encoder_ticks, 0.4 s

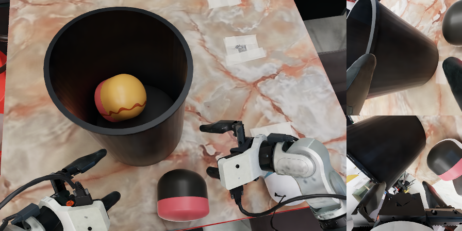R joints 4 -51 -12 -29 1 -4 63, 249 -136 474, 48 67 -56, -75 -1 -66, 73. L joints -8 74 -20 -51 -8 20 -25, 243 50 486, 52 -72 -47, -70 -3 -72, 73. Camera 64 -22 1044, 42 -11 -90, -24 -97 0
2092,1463,1913,1722,2064,2007,2769,73,1952,2885,1817,1466,1961,2270,1764,73

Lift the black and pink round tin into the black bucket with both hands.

2224,1535,1909,1824,1976,1780,2706,73,1993,2792,1610,1501,2171,2258,1836,73
